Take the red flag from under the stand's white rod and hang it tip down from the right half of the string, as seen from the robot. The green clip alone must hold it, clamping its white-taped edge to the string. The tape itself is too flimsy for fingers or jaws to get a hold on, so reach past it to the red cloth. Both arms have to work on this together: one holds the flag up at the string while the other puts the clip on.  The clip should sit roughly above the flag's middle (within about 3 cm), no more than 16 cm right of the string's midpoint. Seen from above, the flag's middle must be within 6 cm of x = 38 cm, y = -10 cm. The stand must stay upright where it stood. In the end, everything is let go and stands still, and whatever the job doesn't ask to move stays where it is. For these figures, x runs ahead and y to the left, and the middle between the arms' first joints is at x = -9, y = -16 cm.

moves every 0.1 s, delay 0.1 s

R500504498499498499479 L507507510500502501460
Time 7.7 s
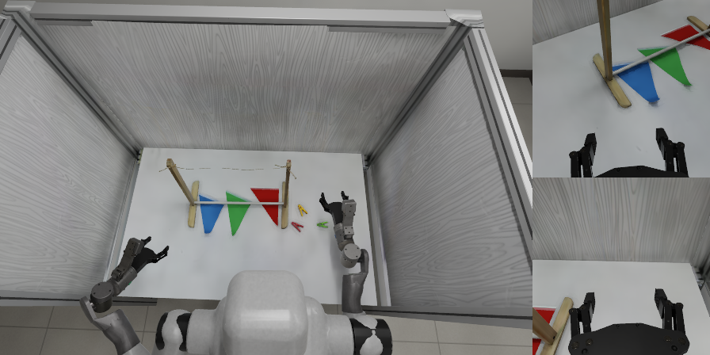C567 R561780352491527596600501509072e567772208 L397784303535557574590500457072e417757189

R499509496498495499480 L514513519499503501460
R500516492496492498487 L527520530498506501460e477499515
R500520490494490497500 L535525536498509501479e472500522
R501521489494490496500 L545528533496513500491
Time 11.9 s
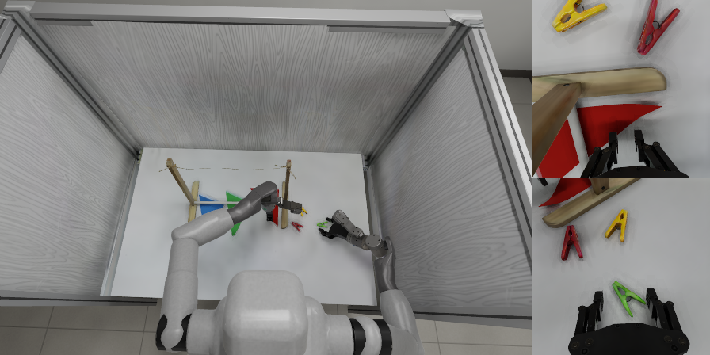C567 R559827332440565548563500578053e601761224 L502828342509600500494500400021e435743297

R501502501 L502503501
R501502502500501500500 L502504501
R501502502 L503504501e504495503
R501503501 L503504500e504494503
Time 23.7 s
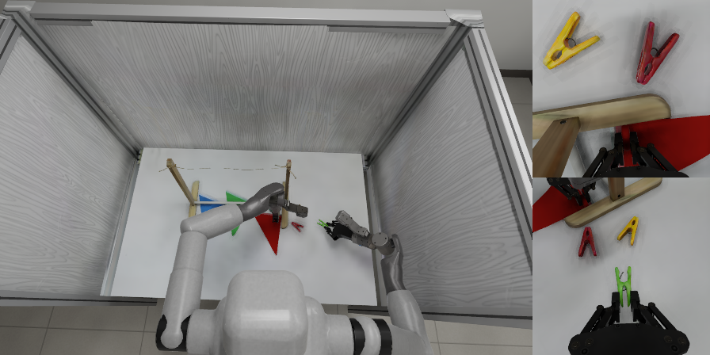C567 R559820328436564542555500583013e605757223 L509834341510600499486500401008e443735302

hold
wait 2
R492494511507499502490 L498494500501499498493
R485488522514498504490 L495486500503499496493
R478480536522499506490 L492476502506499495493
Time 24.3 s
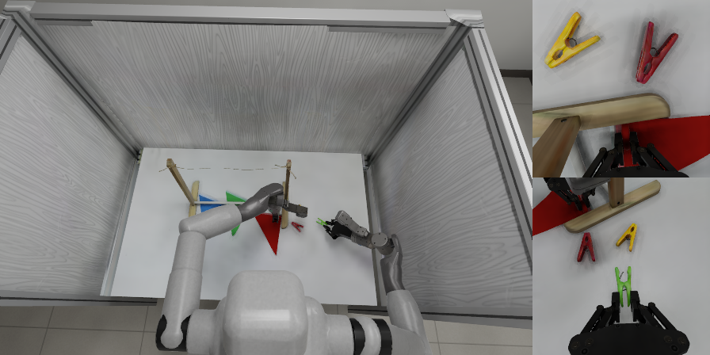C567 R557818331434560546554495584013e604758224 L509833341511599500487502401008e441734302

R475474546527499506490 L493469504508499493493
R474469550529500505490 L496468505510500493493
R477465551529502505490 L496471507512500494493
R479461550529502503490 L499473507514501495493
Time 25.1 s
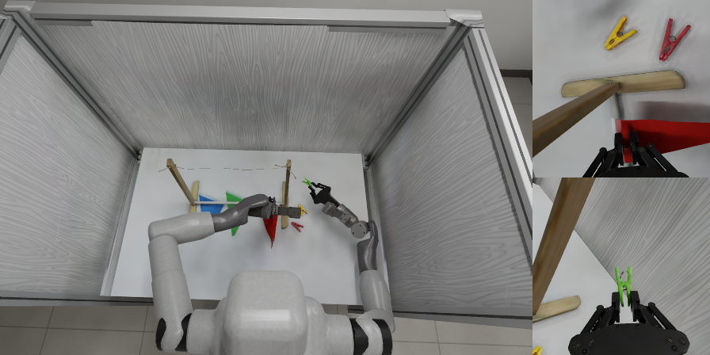C567 R541789368433502574558439554013e586769242 L506812347525591534488537408008e418733297

R493441537529502496490 L503480504514501497493
R497436531530501494490 L502480503514500496493
R500434527529500493490 L502480502514500496493
R502432520528499491490 L502480501513500497493
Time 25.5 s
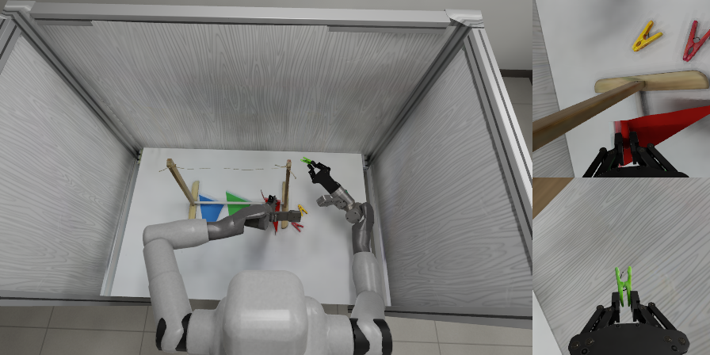C567 R538766381433476570553419523013e581768256 L507804350529580552490557418008e414735294

R503431515528499490490 L502479501513500497493
R501431507527497488490 L501478500514500496493
R500432503526496487490e519469532 L500478499514499496493
R497435496526494485490e524464528 L499477498514498497493
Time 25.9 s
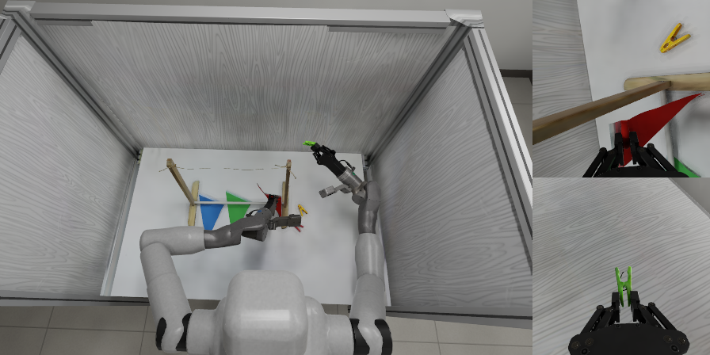C567 R538739385426461555540409489013e582760270 L508794351532566568493573432008e411738291

R491442491525493483490 L498475498514499497493
R485446487523492482490 L497474498513499497493
R482449484522491481490e521458520 L495474498513498497493
R477455480522491480490e522455517 L496472497514497497493e494516485
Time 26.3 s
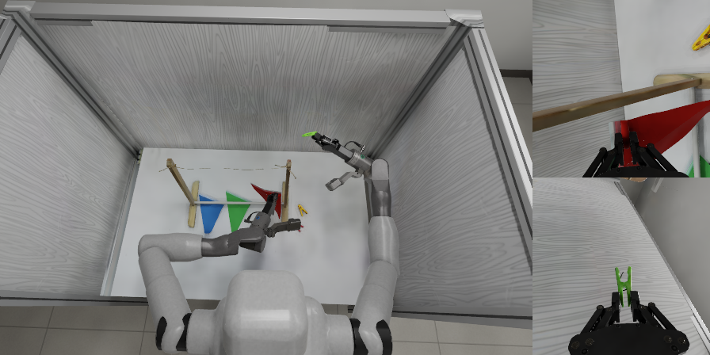C567 R534717380413464533522411460013e590746280 L507783351533549581497586449008e409743287

R473463479521491478490 L494472496514497497493e496534470
R467471477519490477490 L492474494512496497493
R465473477518490477490 L491474494511496497493
R463480477517490477490e506456512 L492473494511496497493
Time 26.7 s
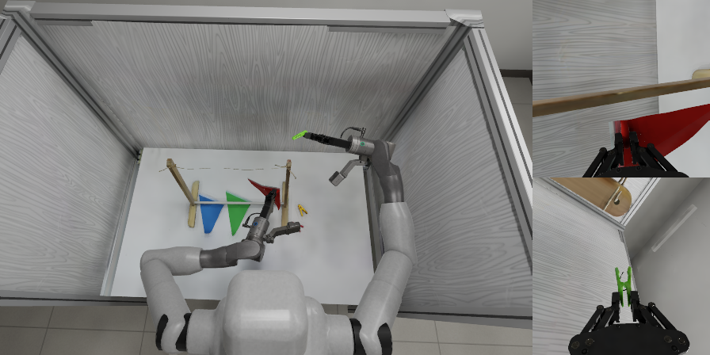C567 R522704371402487513502422437013e595730286 L505770350531528591501595470008e408753278

R462484477517491476490e505454511 L492470496512497498493
R463493479517492474490 L492471495512497498493
R462495479517492475490 L491469497513496498493e502513483
R463499480517492476490 L492471497512496498493e504513485
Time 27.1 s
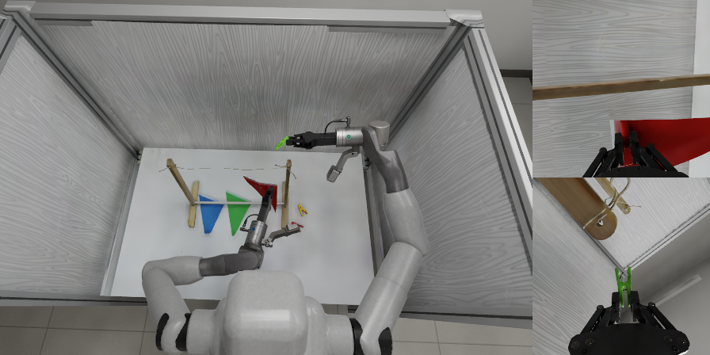C567 R510701363401515503489439422013e596715290 L502758349528511595504599487008e408759271

R465503481517492475490e492458507 L493470497512496499493
R469507483517493475490e491456505 L493469498512496500493
R473510485517494474490 L494468498512496499493
R479514488517495474490 L495468499512495499493e509509493
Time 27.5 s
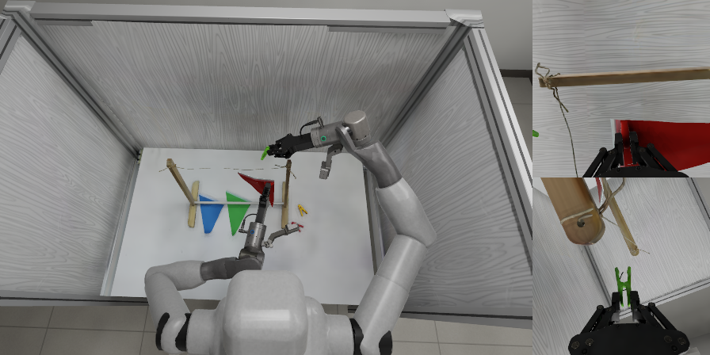C567 R495704355414552501480469407013e592699294 L499743348522490597504600509008e410763267

R482515490517495474490 L495469501512495500493e511509494
R489512493513496480490e488465498 L497478502508496500493
R492508494509497486490e491470496 L498484502506497500493
R500504500505499492490 L499490501504498500493e506507493
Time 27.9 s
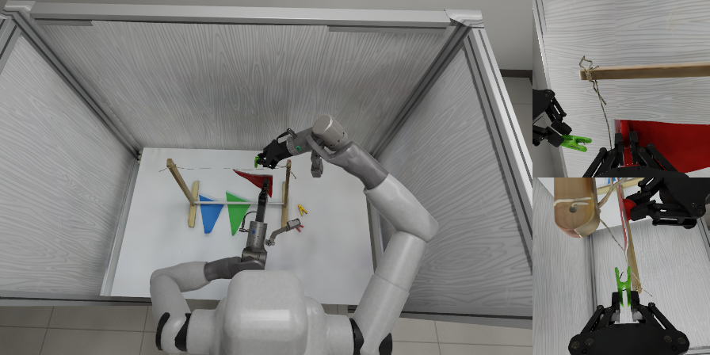C567 R489709352433574510480495402013e587687294 L498732347516476596503597524008e413765266

R499500499502499497490 L499497501e504507491
L498503501
hold
hold
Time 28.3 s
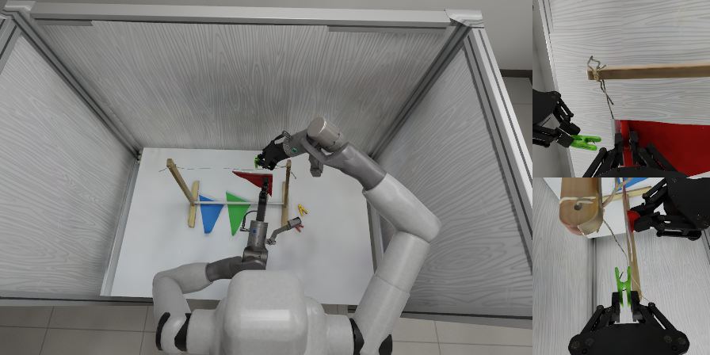C567 R489710351436576511481498402013e586683294 L498731348515474595503596526008e415767264

hold
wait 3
R500501500 L500499501
R499501500 L500497501
R499501499 L500495500e506509487
